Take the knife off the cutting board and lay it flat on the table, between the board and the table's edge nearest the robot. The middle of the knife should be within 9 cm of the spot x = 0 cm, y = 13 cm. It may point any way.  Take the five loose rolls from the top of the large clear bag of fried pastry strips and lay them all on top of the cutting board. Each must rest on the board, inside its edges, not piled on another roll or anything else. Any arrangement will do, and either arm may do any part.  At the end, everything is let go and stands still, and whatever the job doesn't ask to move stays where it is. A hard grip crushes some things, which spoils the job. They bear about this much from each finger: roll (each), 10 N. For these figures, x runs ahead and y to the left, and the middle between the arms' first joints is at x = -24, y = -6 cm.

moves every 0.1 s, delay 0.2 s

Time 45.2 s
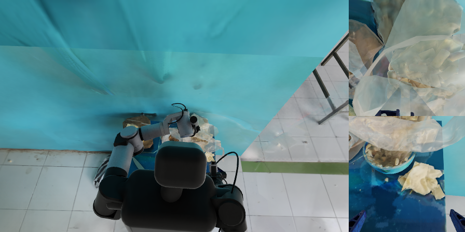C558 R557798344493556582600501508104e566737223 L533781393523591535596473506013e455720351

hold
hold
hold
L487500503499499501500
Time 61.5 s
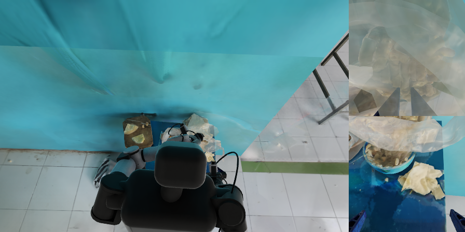C558 R557798344493556582600501508104e566737223 L545789387536575556573441533015e455745335

L503506504e499487511
L501504505
L501503502
L500504501
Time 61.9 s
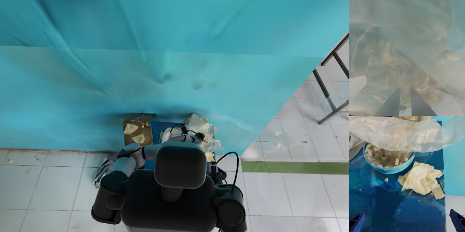C558 R557798344493556582600501508104e566737223 L546792389536575555573440533015e456742338

L500503499e498494505
L499503499e498494505
L499503499500500501494
L499503499500500500494
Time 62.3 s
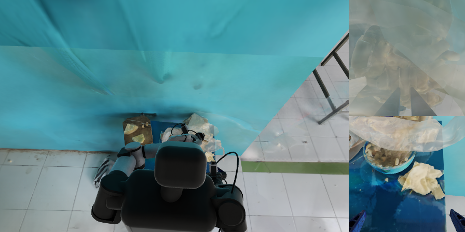C558 R557798344493556582600501508104e566737223 L547792389536575556573440533015e456741339

hold
hold
hold
hold
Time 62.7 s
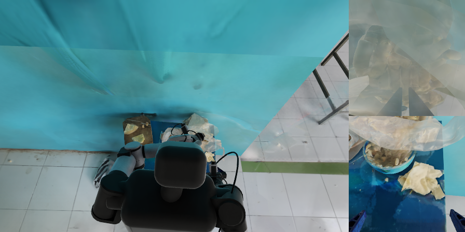C558 R557798344493556582600501508104e566737223 L547793389536575556573440533010e456740339

L499492499
L499483499
L500473501502501497500
L500470501504502495500
L500481500503501497500e491492507
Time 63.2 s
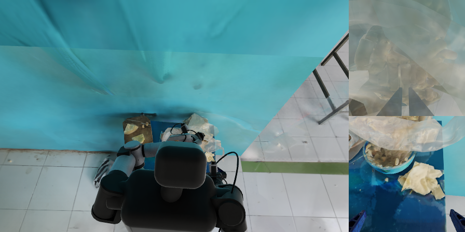C558 R557798344493556582600501508104e566737223 L546789389536575556573440533010e455739340

L501493500e497493505
L501497500
L501498501
L501498501
